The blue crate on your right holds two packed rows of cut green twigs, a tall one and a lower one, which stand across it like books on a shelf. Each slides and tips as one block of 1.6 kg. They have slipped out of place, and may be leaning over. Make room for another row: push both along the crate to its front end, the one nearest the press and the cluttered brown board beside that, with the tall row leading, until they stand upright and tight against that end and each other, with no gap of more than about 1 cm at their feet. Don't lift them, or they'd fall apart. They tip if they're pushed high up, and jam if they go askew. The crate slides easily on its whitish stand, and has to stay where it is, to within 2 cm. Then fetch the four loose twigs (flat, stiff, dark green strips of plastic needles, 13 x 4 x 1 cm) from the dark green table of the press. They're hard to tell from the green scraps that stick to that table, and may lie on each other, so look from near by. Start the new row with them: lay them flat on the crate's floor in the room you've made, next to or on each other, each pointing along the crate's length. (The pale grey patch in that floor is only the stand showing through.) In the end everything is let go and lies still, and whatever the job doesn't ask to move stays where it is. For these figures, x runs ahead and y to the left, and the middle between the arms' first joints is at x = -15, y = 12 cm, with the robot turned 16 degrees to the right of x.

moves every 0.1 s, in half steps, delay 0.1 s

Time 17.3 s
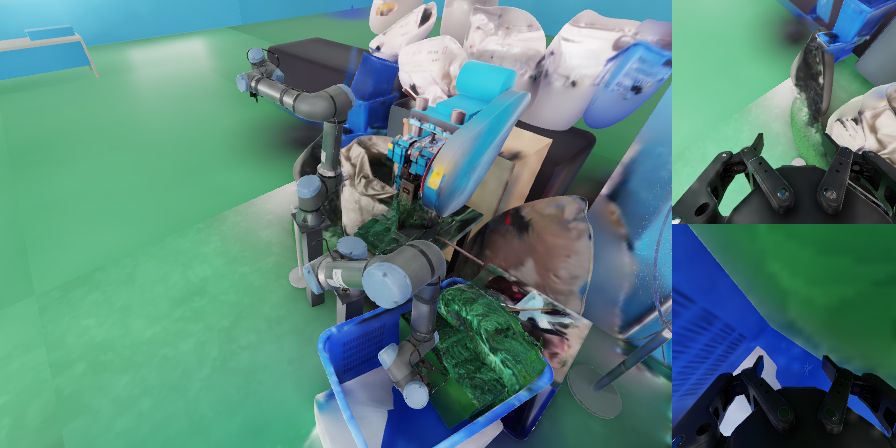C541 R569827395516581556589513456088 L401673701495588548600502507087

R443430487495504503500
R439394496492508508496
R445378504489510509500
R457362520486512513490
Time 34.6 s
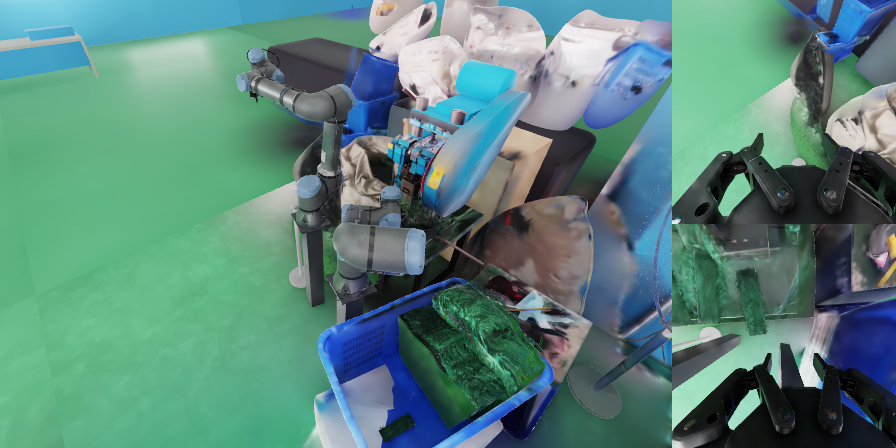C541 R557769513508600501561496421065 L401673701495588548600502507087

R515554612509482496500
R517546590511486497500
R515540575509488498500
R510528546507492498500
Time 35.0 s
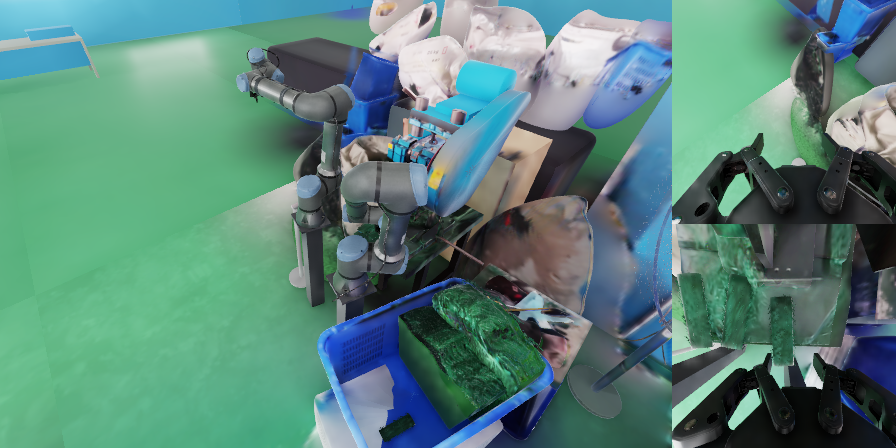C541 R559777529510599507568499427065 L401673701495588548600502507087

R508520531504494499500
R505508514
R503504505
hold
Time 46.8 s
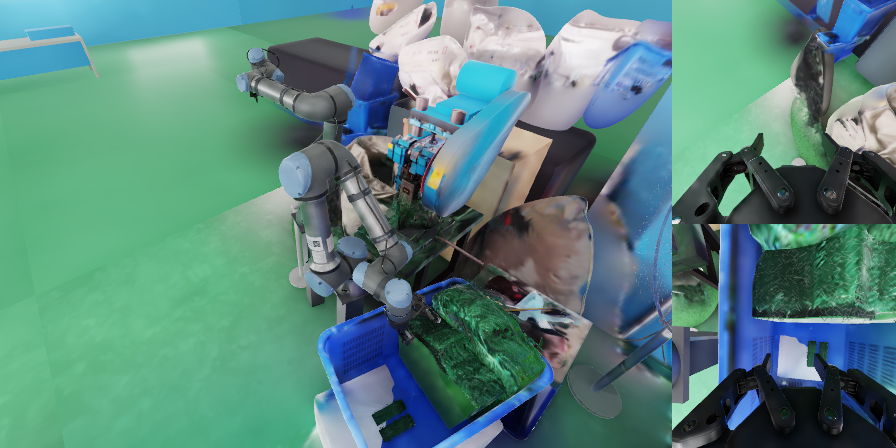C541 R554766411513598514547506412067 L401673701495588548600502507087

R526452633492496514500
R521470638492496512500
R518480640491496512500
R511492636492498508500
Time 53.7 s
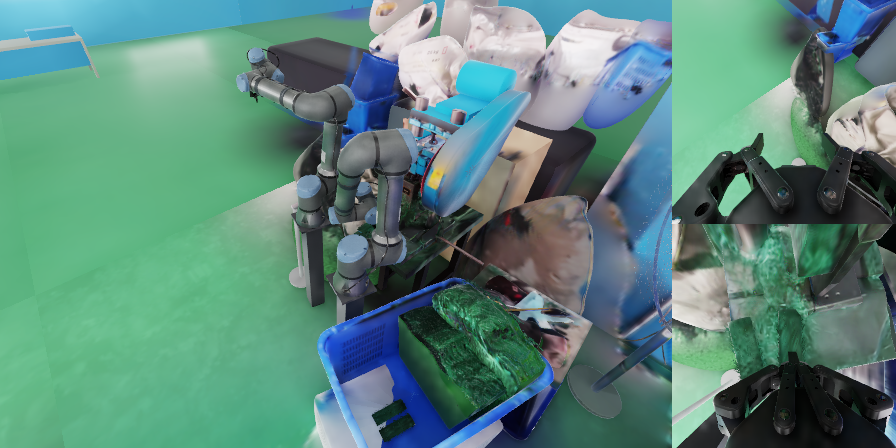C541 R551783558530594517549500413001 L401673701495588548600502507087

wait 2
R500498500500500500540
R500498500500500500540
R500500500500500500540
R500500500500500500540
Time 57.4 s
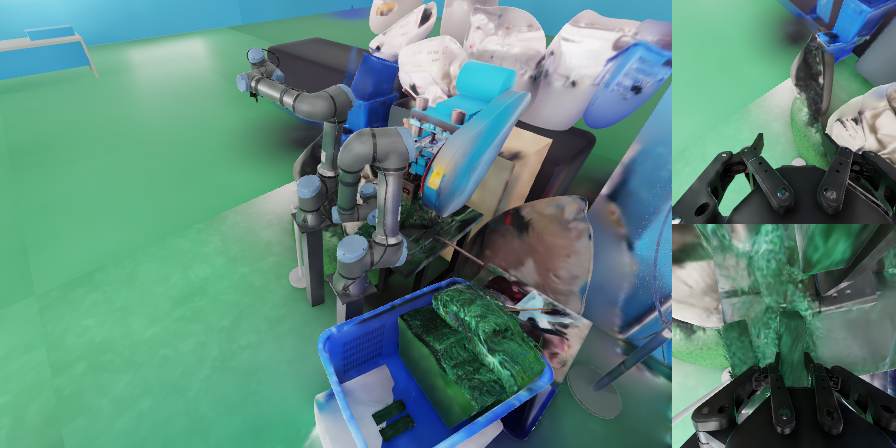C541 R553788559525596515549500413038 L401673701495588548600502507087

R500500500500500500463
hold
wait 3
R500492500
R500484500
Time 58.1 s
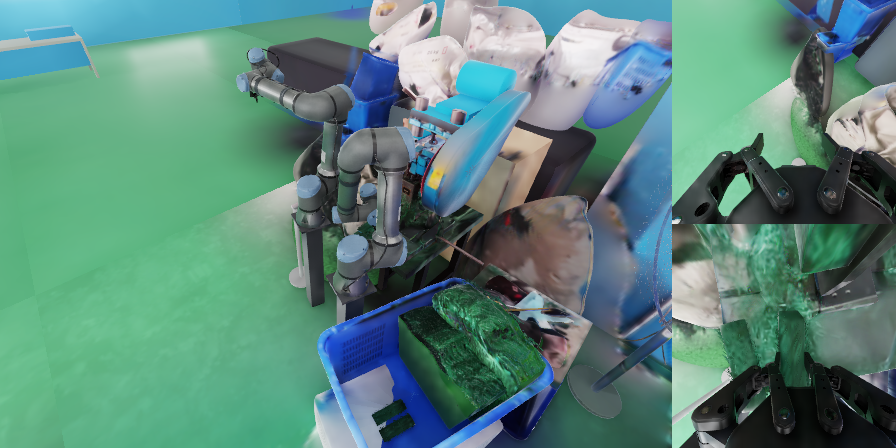C541 R553788559525596515549500413038 L401673701495588548600502507087

R500478500
R499478502
R499486502
R499492502
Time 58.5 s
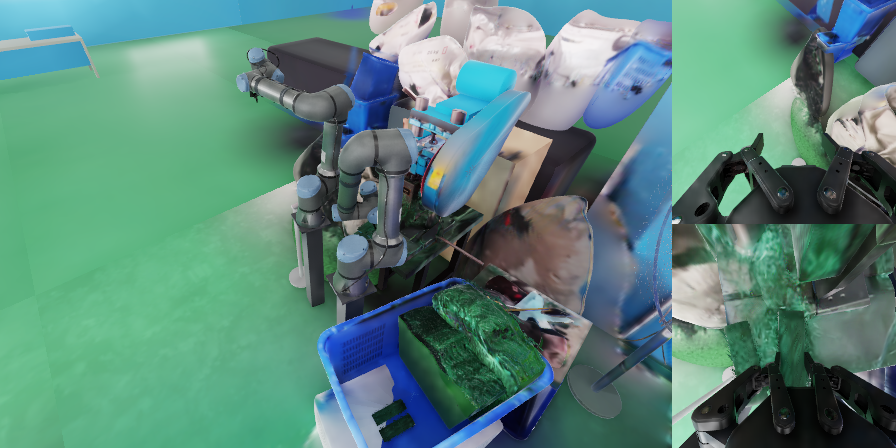C541 R553784559525596515549500413038 L401673701495588548600502507087

hold
hold
R496484493
R493468486498498501490
R487446447493496504490
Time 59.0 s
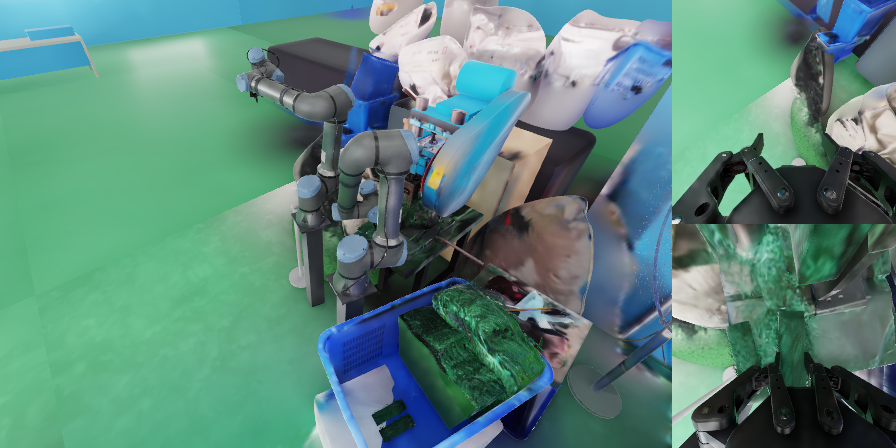C541 R553782559525596514549500413038 L401673701495588548600502507087

R484436413488496507490
R486440376485494510490
R492452363484494512490
R502466354486492513490
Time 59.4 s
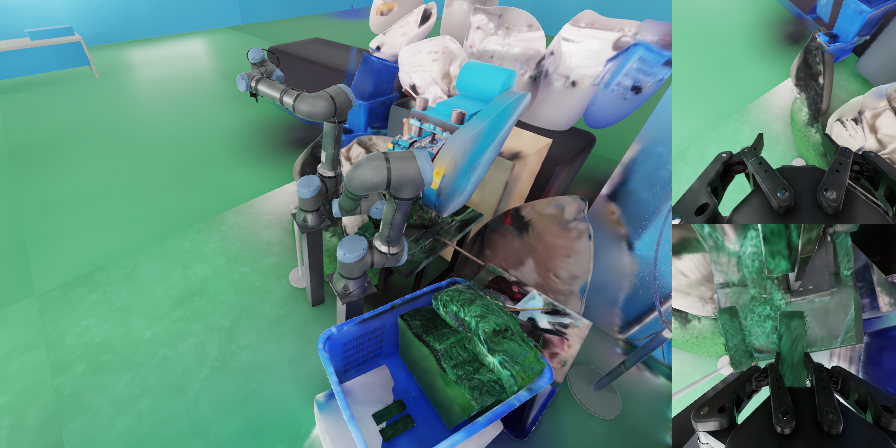C541 R551772542520598508552496415038 L401673701495588548600502507087

R510468356488494513490
R519472354491494512490
R525472355492494512490
R529472356495494509490
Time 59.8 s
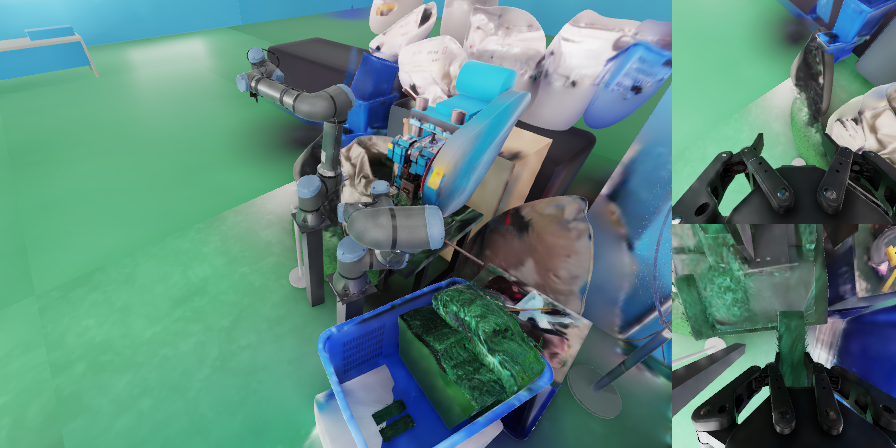C541 R554766513512599501556494417038 L401673701495588548600502507087

R529470356497494510490
R526466358500496508490
R526460360502498507490
R522454367505500504490
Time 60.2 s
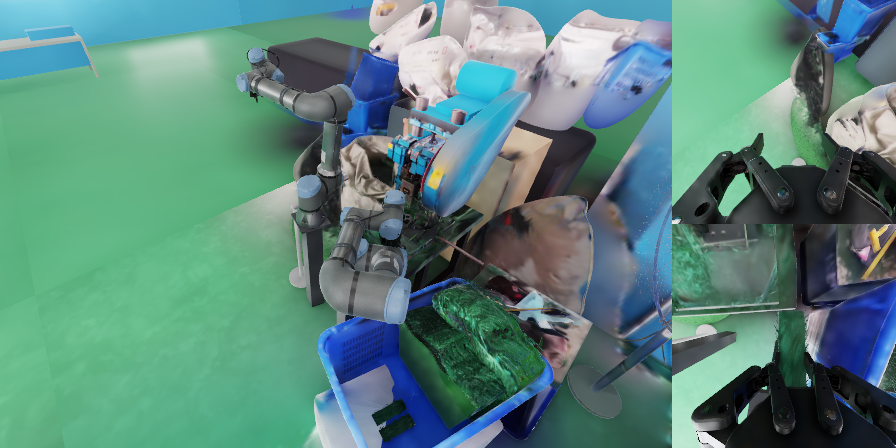C541 R558761490507600500559496419038 L401673701495588548600502507087

R519452368505500504490
R515452376508500502490
R512454379506500502490
R507458384509502498490
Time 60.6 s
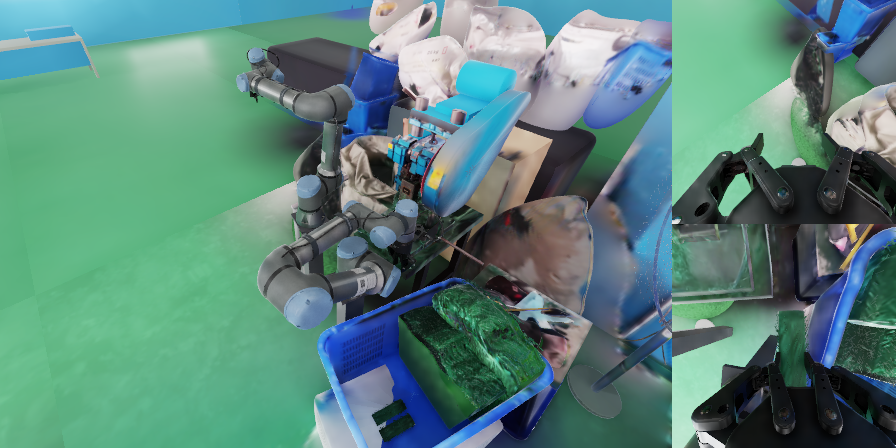C541 R562752466505600503559500419038 L401673701495588548600502507087

R505460383506502500490
R501462376507504498490
R498464369505504497490
R493472359506506493490
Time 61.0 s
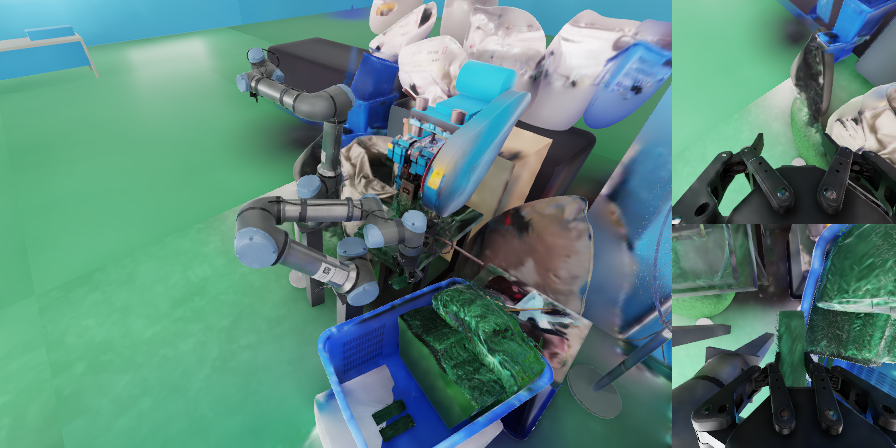C541 R562745445506600507557503418038 L401673701495588548600502507087

R493480357506506493490
R492496353506508493490
R492508353506510493490
R491530357504510493490
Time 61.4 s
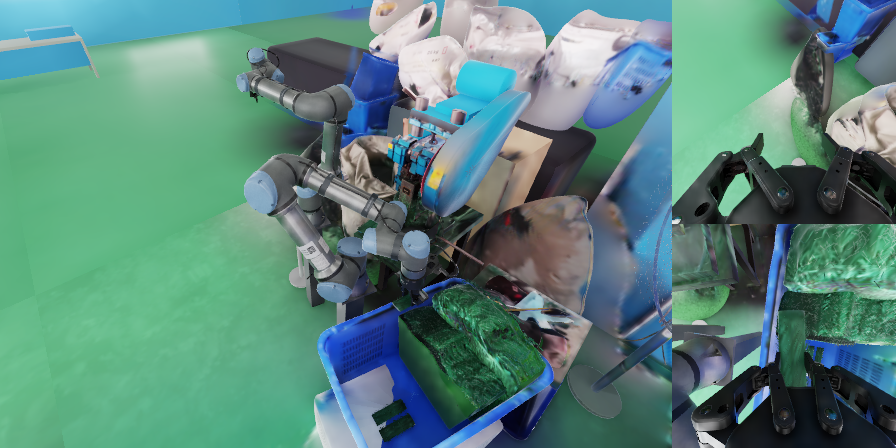C541 R561742418510599511554503416038 L401673701495588548600502507087

R495542360502510492490
R494566370502508492490
R493576374502508492490
R488596391502508492490
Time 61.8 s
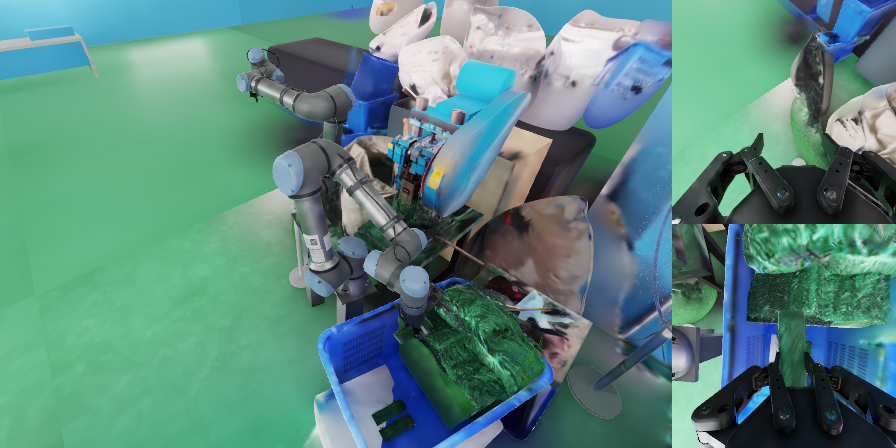C541 R560750393516598512549502413038 L401673701495588548600502507087

R488604397502508492490
R488618414502506494490
R488624420502504494490
R489632435502504494490
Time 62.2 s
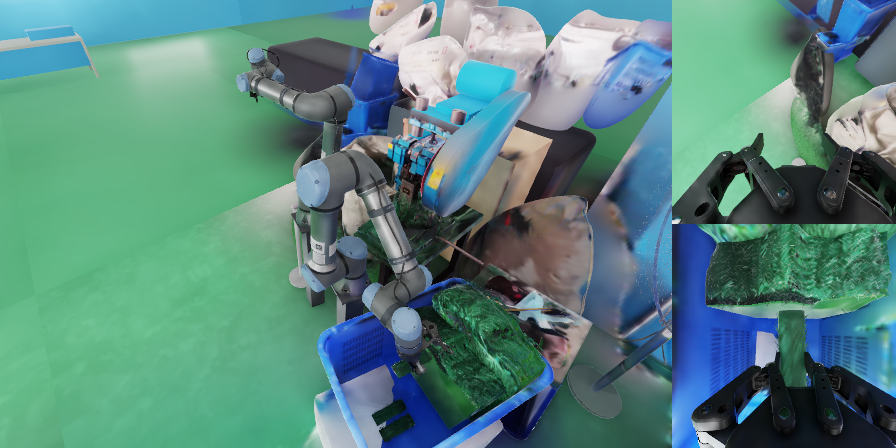C541 R558773374521597512545501411038 L401673701495588548600502507087

R490636439502504494490
R490640452
R491642456501502496490
R491646464
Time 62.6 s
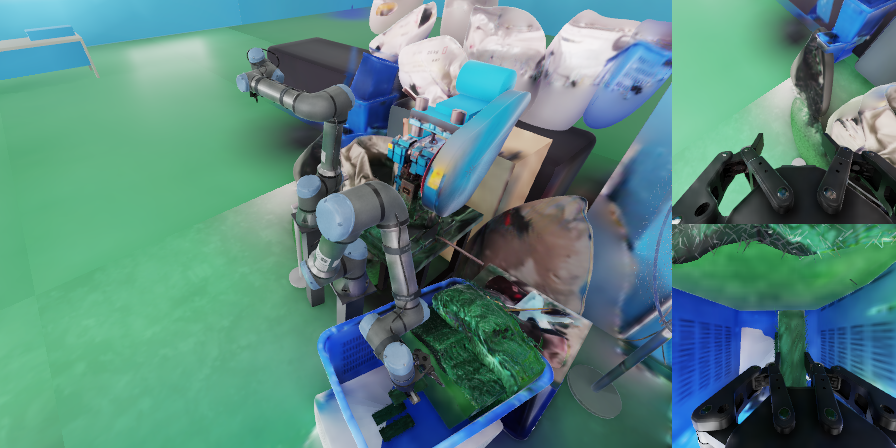C541 R556798364524596512543500410038 L401673701495588548600502507087

R492646469501502496490
R494646476
R495648480501502498490
R495638486
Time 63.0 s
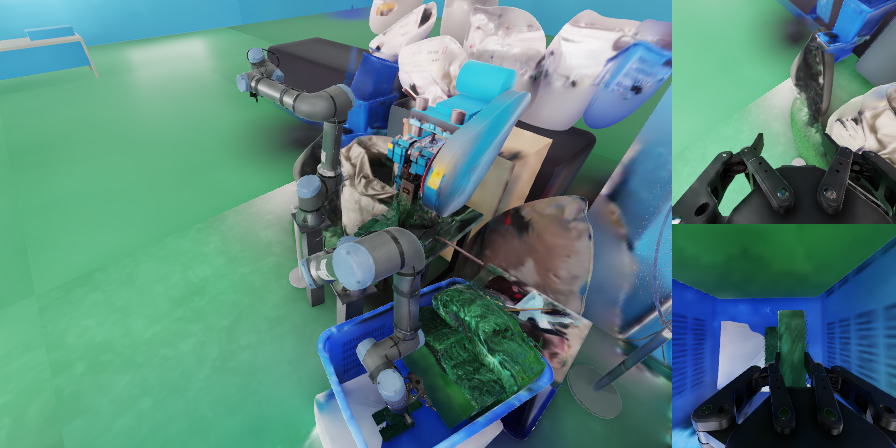C541 R555821359526596512542500409038 L401673701495588548600502507087

R496632491502502499490
R497606495
R499588498
R498556499
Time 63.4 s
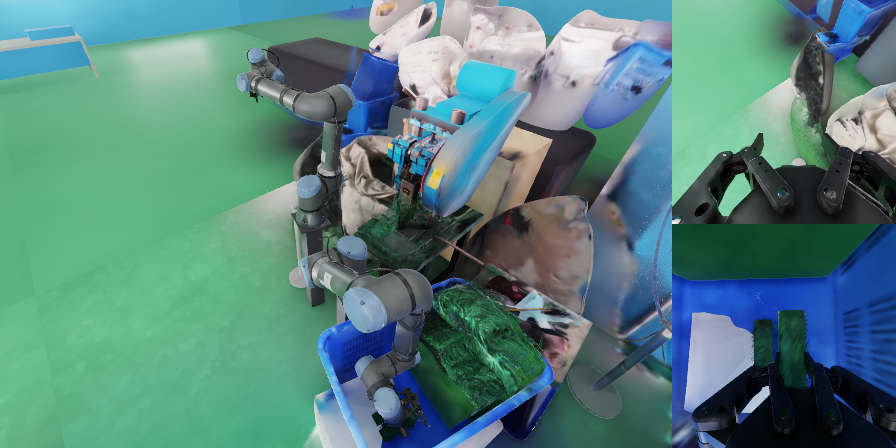C541 R554843357526596512542500409038 L401673701495588548600502507087

R500540500
R500516500
R499508502
hold
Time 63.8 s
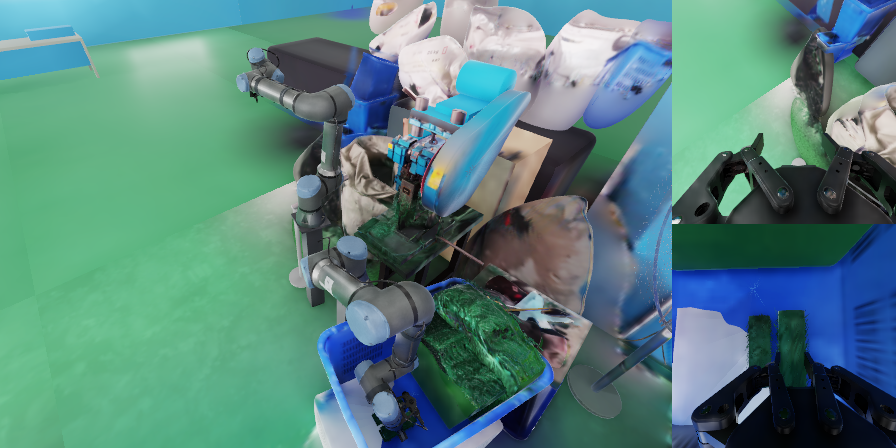C541 R554849357526596512542500409038 L401673701495588548600502507087

hold
R499508502
R499516504
R499520502
R499518502
R500514500
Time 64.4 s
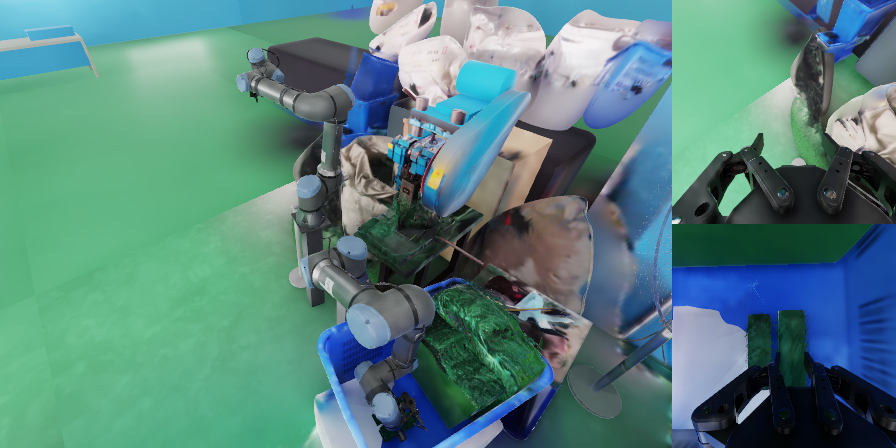C541 R554852357526596512542500409038 L401673701495588548600502507087

R500514500
R500510500
R500510500
R500504500500500500515
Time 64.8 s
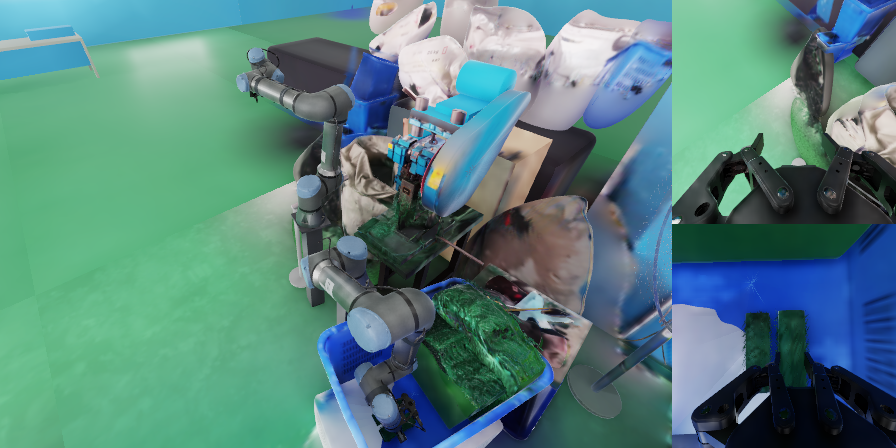C541 R554854357526596513542500409038 L401673701495588548600502507087

R500502500500500500515
R500500500500500500515
R500500500500500500509
hold
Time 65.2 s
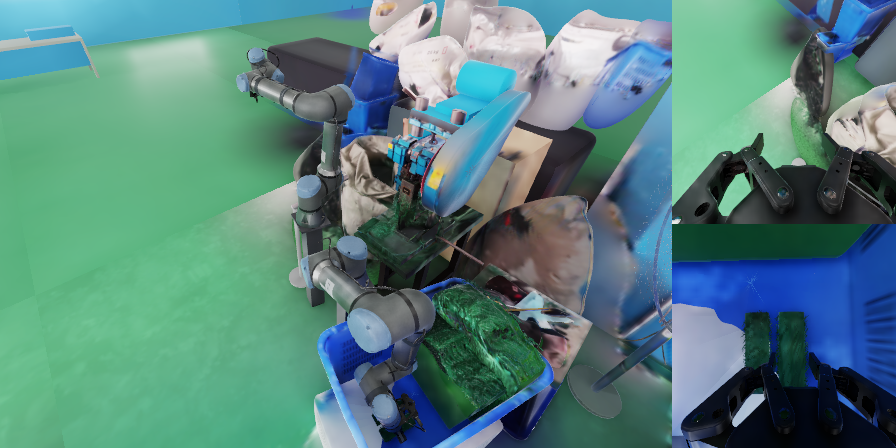C541 R554855357526596513542500409053 L401673701495588548600502507087

hold
R500482500
R501462502
R500416506
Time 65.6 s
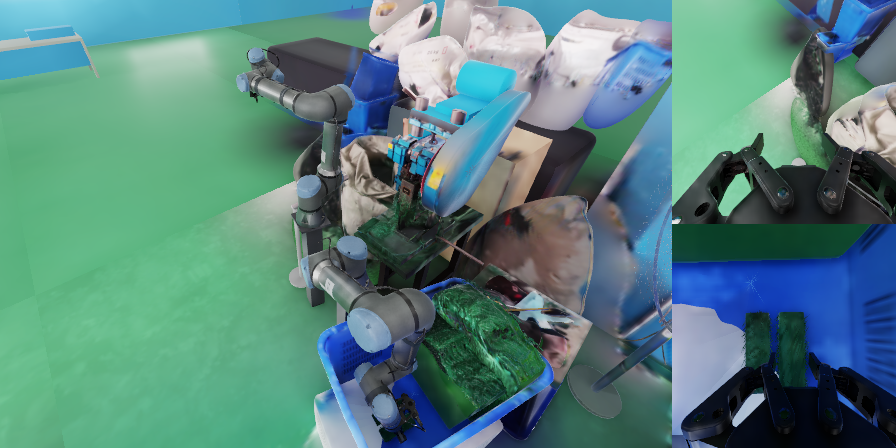C541 R554853357526596513542500409053 L401673701495588548600502507087

R501386511
R502358521499498502500
R506356531
R507356543500496506500
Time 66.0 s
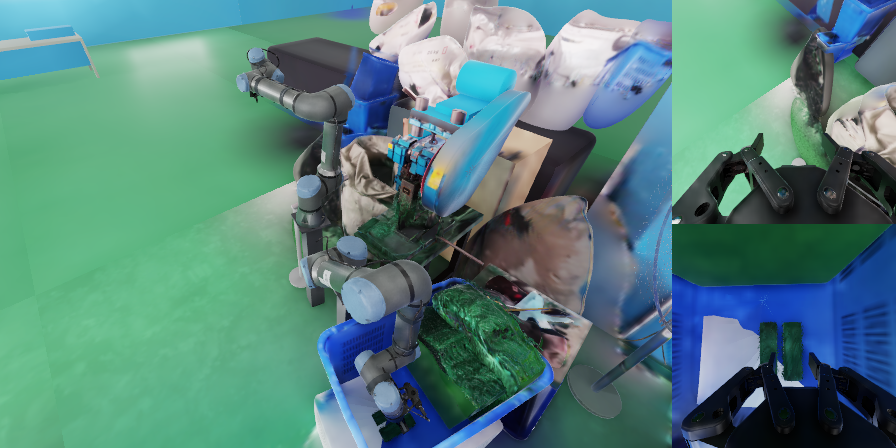C541 R554829361525596513542501409053 L401673701495588548600502507087

R507360552500496506500
R507364564500494508506
R508368571500496508506
R510374579499494510508
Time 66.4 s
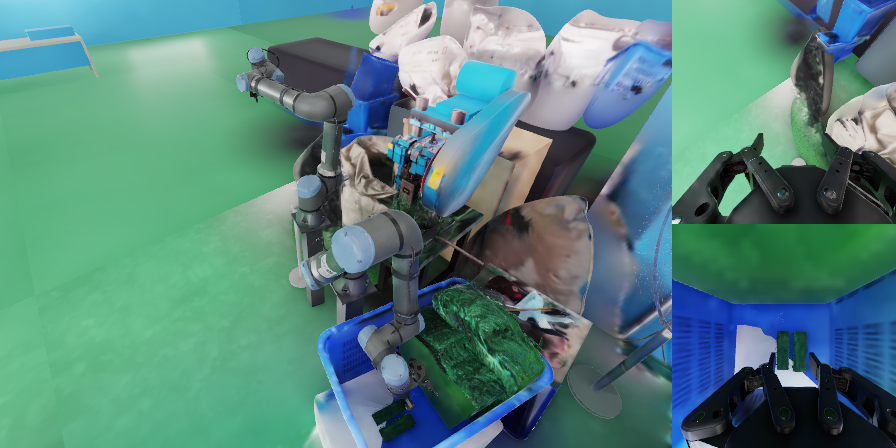C541 R556808370521597514544503410056 L401673701495588548600502507087

R508378585499494510500
R507384595499494510505
R508388600499494510500
R510398608499494510506
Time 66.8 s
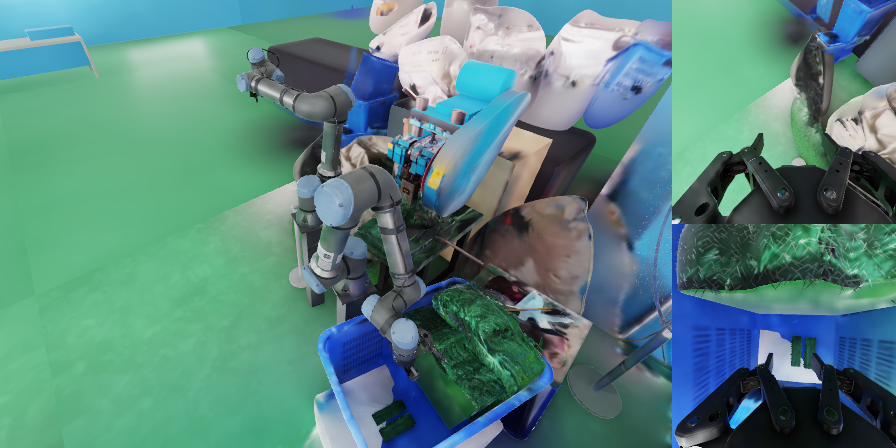C541 R557786386515598514547506412063 L401673701495588548600502507087

R508404614499492510500
R506416622499492510500
R505422626497492510500
R503436633497492510500
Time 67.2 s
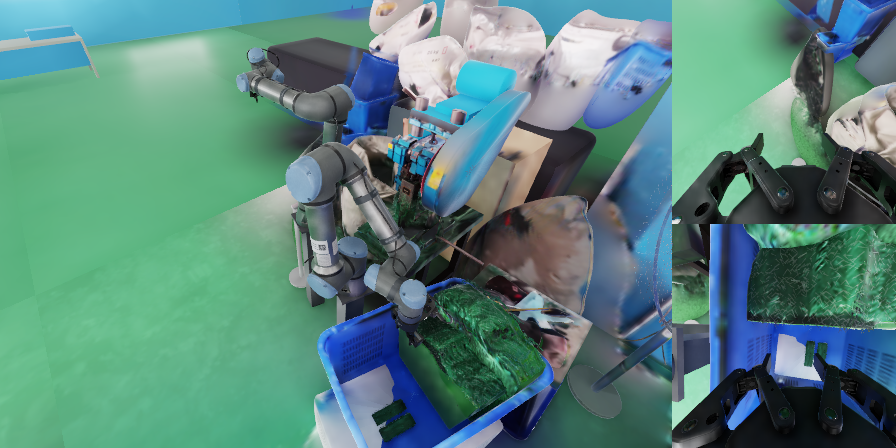C541 R559769407507599514551509414067 L401673701495588548600502507087

R500444637497492510500
R497458642497492510500
R496466644496494507500
R494480645496494505500
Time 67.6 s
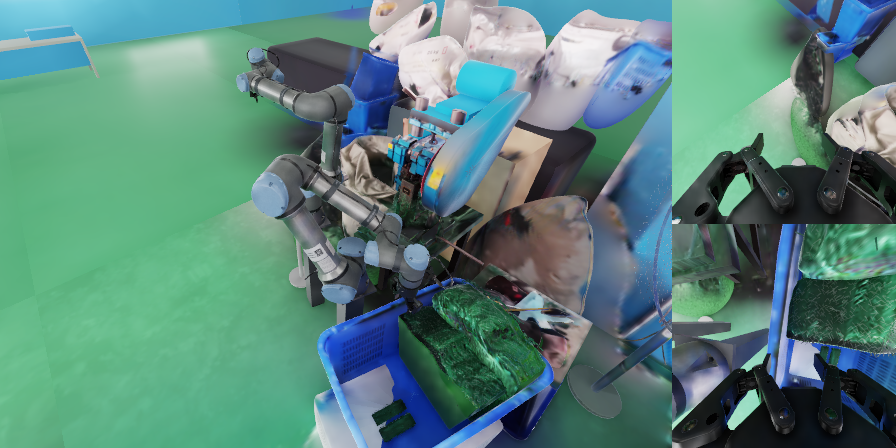C541 R559759432501599513554510417067 L401673701495588548600502507087

R492488643495494505500
R489498634495492505500
R488500627495494503500
R487506625498494501500
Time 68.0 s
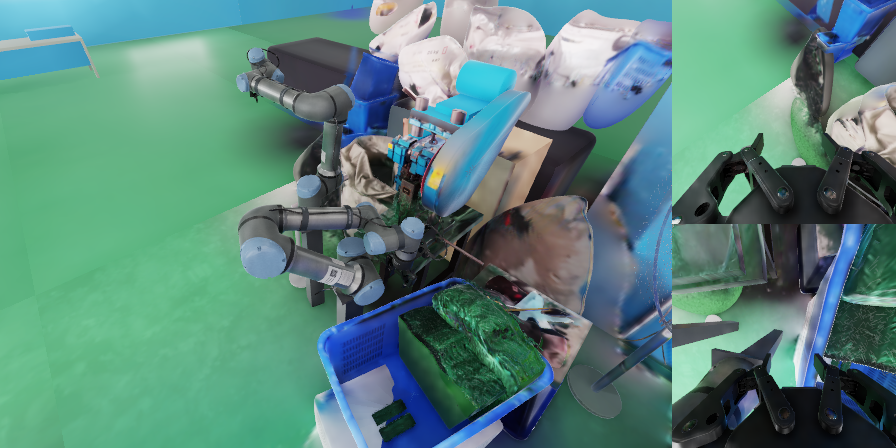C541 R557757458497599510557510419067 L401673701495588548600502507087

R487508625498494499500
R485514631496494499500
R484516636497494497500
R482520644497494495500
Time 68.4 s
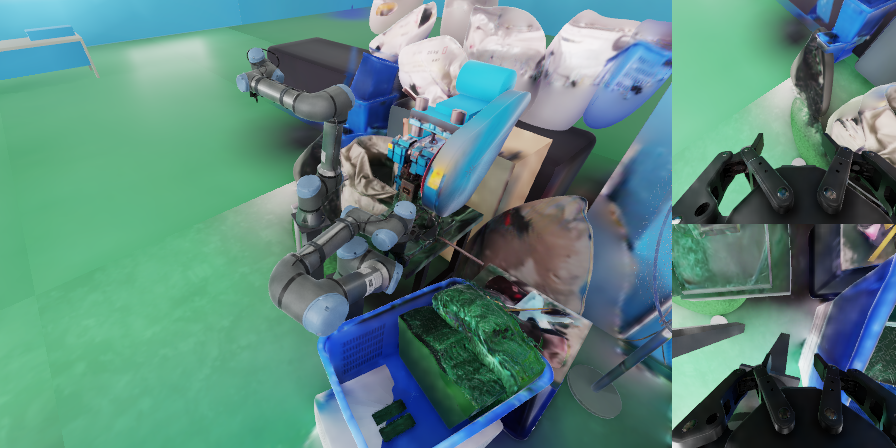C541 R555758481497600508560508421067 L401673701495588548600502507087

R482524644499492496500
R479528646500494494500
R480530644502494492500
R480532644503494490500
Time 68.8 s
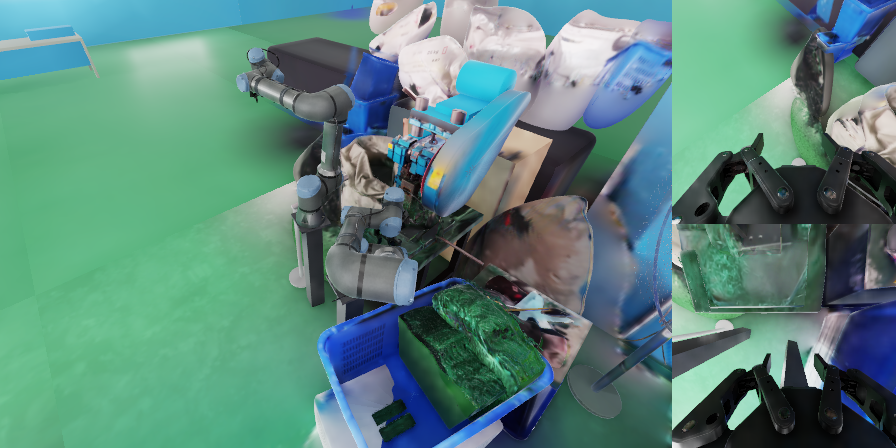C541 R551763511501600508564506423067 L401673701495588548600502507087

R482534642503492490500
R482536644505494489500
R480536644508494488500
R480538644508494486500
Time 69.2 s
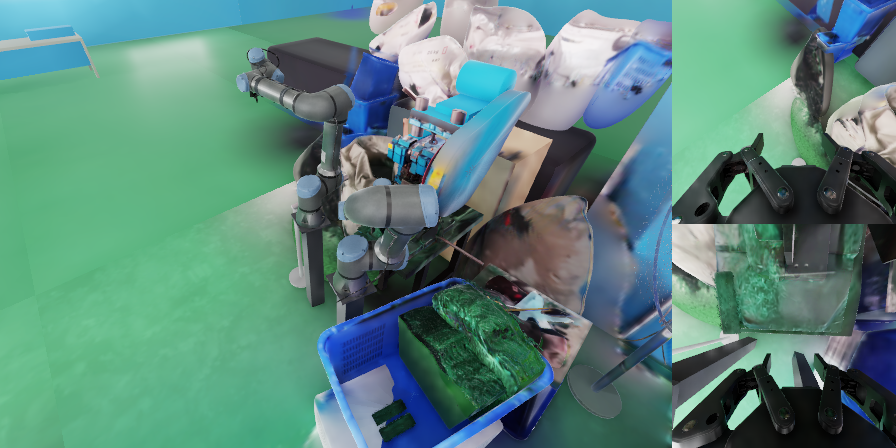C541 R548768534506599511567504426067 L401673701495588548600502507087

R480540644508494486500
R480538635508494488500
R481536625508494488500
R485530602507494489500
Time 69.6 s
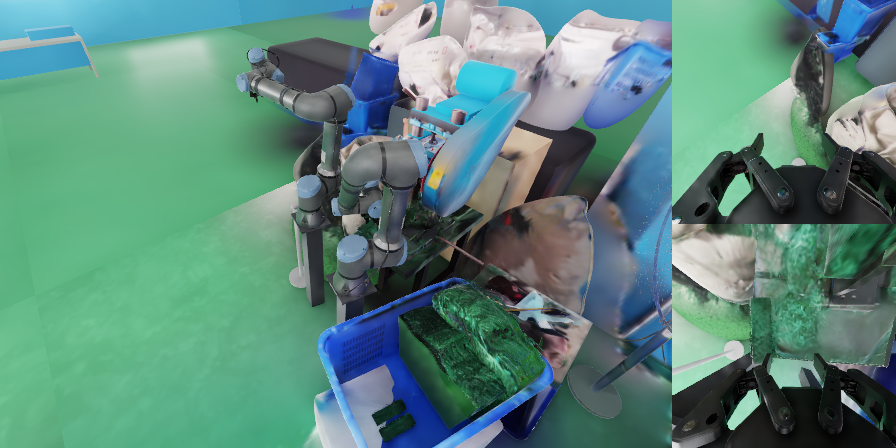C541 R544775559514598516570502429067 L401673701495588548600502507087

R488526584506496491500
R492516554504498495500
R494510538
R498504516
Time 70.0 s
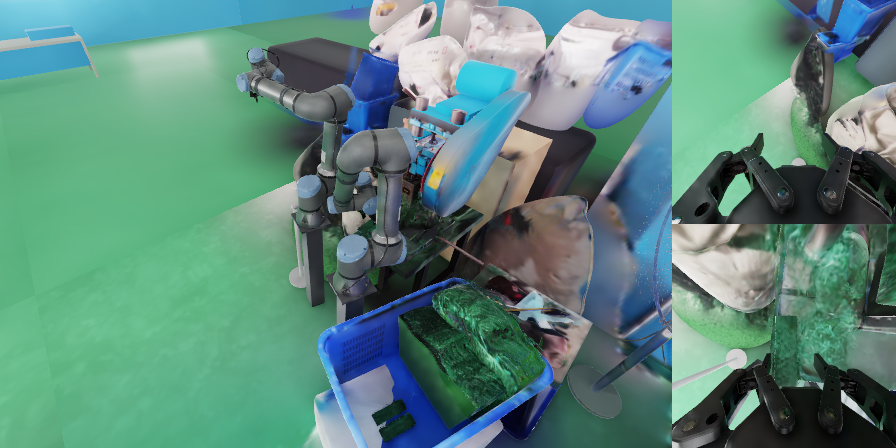C541 R542779573519596520572500431067 L401673701495588548600502507087

R498502508
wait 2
R501506502
R501512504
R502518507500502500500
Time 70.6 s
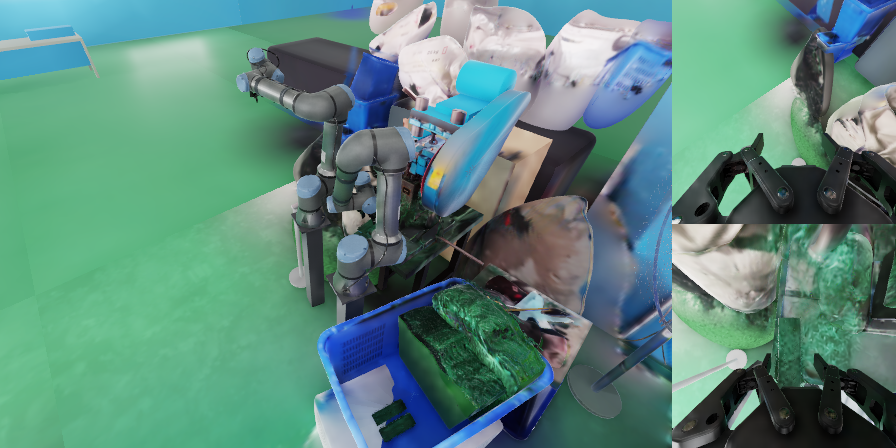C541 R542780574519596520572500431067 L401673701495588548600502507087

R502518507
R503518505500504500500
R503518505
R501516502
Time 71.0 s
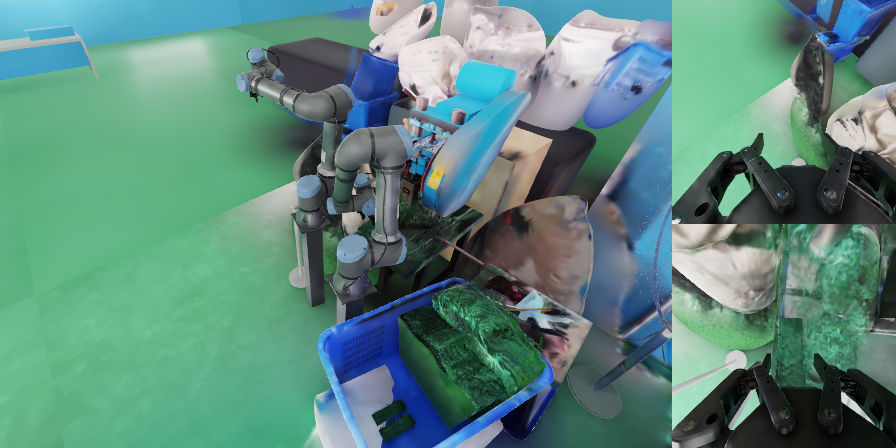C541 R542784575519596519571500430067 L401673701495588548600502507087

R501512502
R500510500
R500512500
R501512498
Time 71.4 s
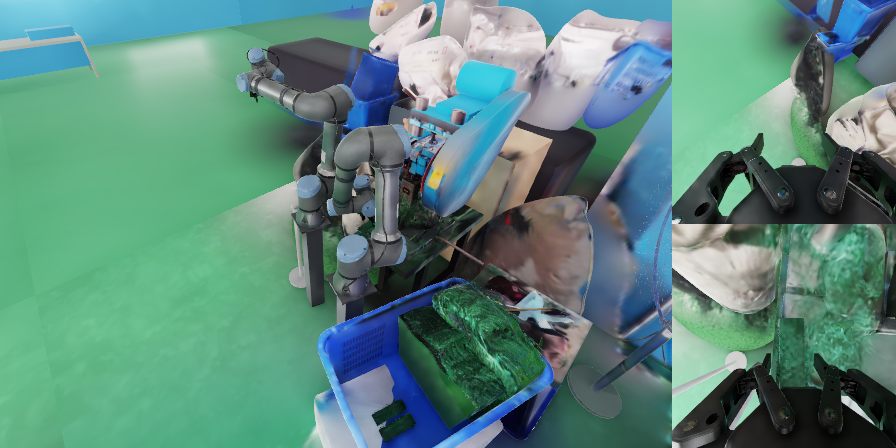C541 R542786576519596519571500429067 L401673701495588548600502507087

R501512498
R501508498
R500506500
hold
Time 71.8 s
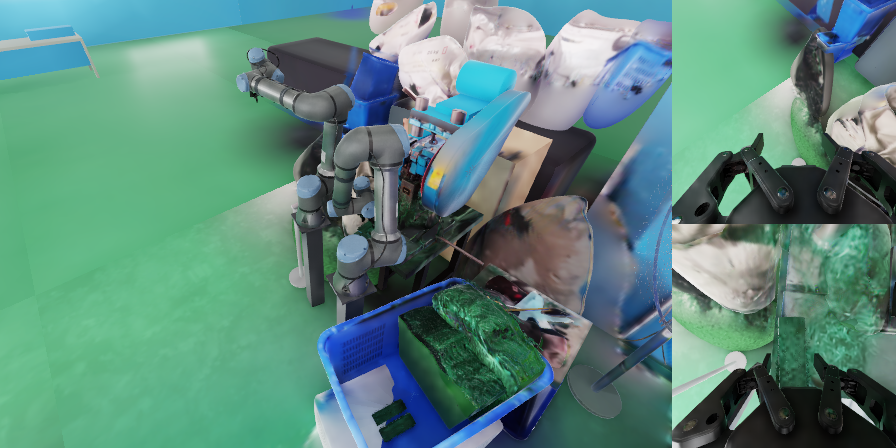C541 R542788576519596519571500429067 L401673701495588548600502507087

hold
hold
hold
R500500500500502500460
R500500500500502500460
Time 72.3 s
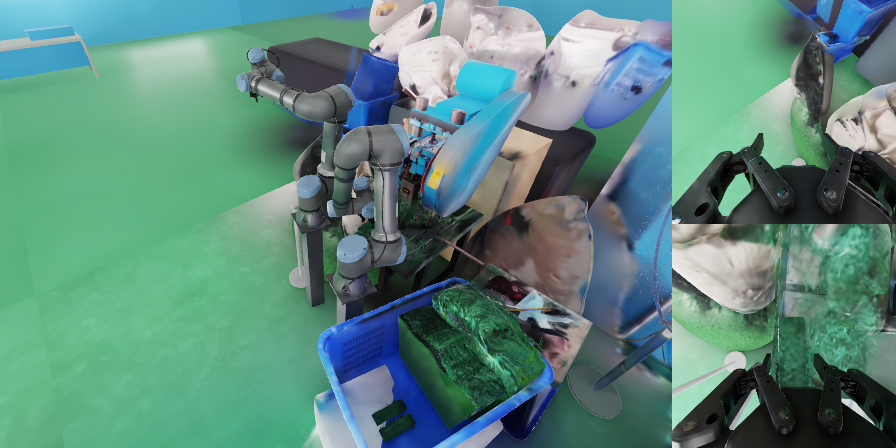C541 R542788576519596519570500429066 L401673701495588548600502507087

R500500500500500500460
R500500500500500500460
R500500500500500500463
R501500498500500500463
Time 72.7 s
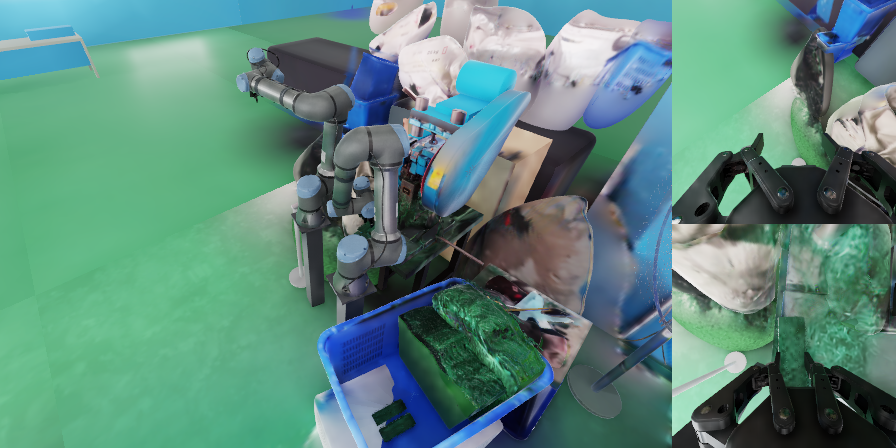C541 R542788576519596519570500429038 L401673701495588548600502507087

R501500498500500500463
hold
R500500500
hold
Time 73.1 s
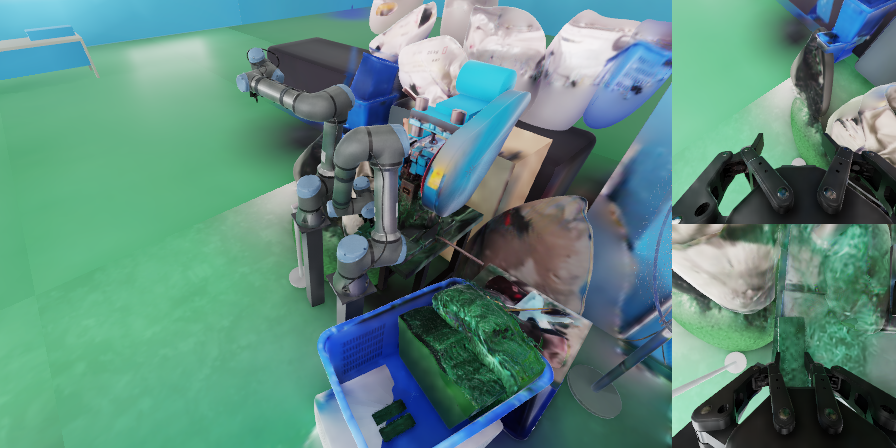C541 R542788576519596519570500429038 L401673701495588548600502507087

hold
R500494500
R500486500
R500480500
R499478502
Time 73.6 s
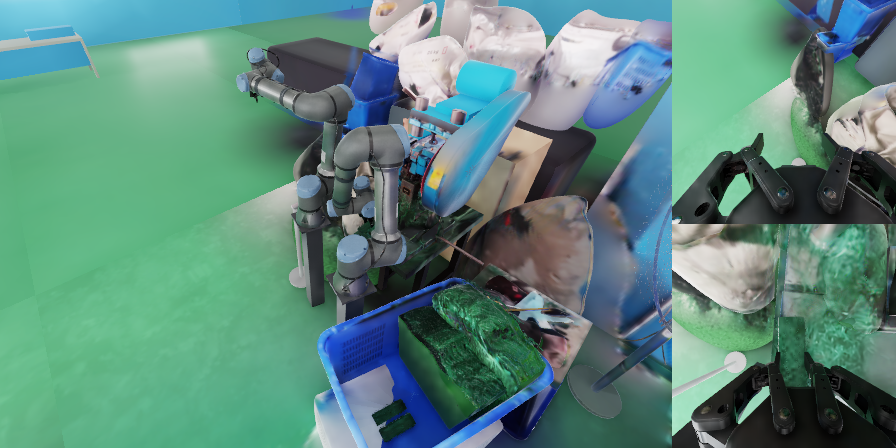C541 R542787575519596519570500429038 L401673701495588548600502507087

R499486502
R499492504
hold
hold
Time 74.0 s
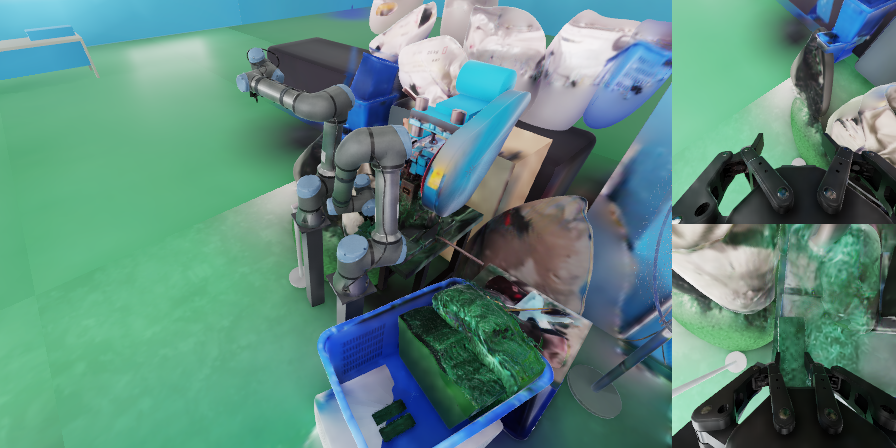C541 R542784576519596519570500429038 L401673701495588548600502507087

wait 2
R500480494
R498462485
R502438438495498505490
R505432398490498508490
R512436356487496511490
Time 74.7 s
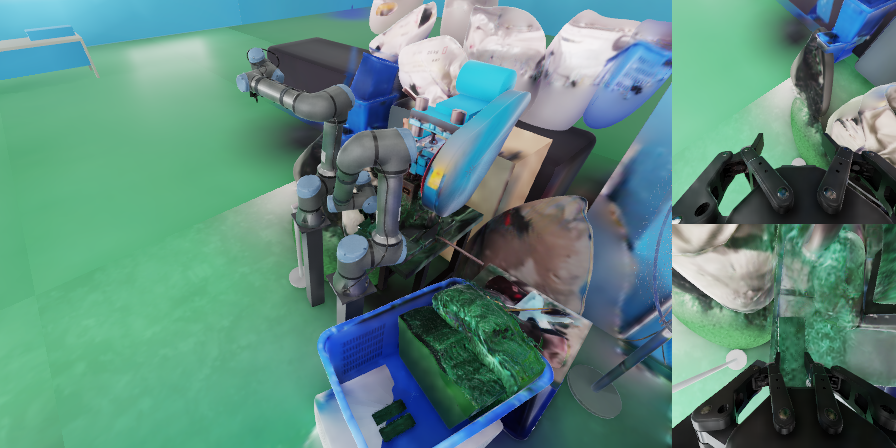C541 R542777569518597517570500429038 L401673701495588548600502507087

R515450346487498509490
R522464336489496509490
R523470338491498510490
R526474337493498511490
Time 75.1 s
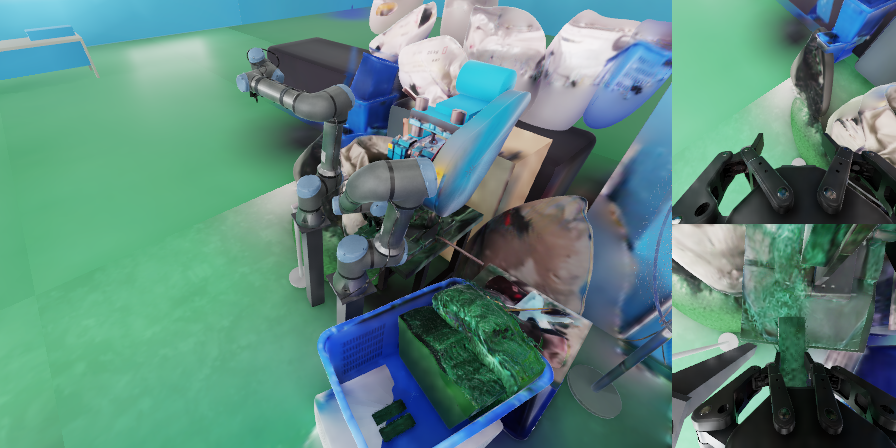C541 R545768542512599510572499430038 L401673701495588548600502507087

R527472339494500509490
R531468339498500508490
R533464339500500506490
R534458343503502505490
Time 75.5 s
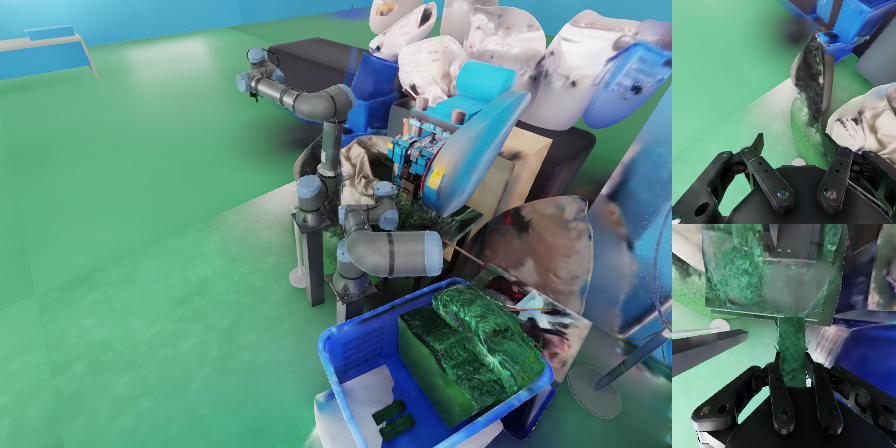C541 R551762512506600507572500431038 L401673701495588548600502507087

R535452348503504505490
R536446359503504503490
R536446367504504501490
R533450378504506501490
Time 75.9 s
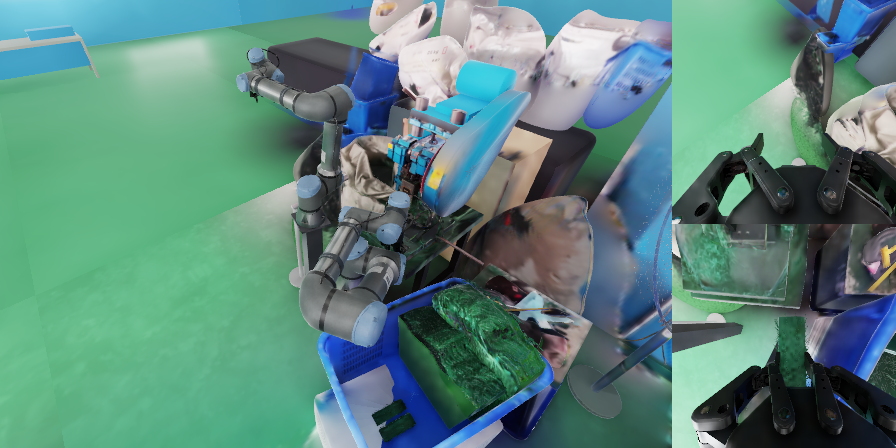C541 R557754485504600509571503429038 L401673701495588548600502507087

R529452384506506502490
R528450383504508501490
R528448381504508499490
R530444367502510499490
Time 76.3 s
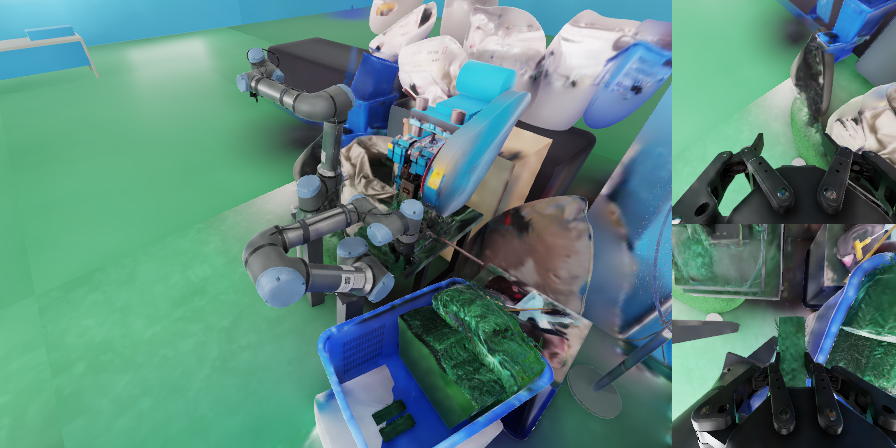C541 R563744463504599511568506427038 L401673701495588548600502507087

R530444359502510499490
R525446347499512498490
R520452344499512498490
R511466337497514497490
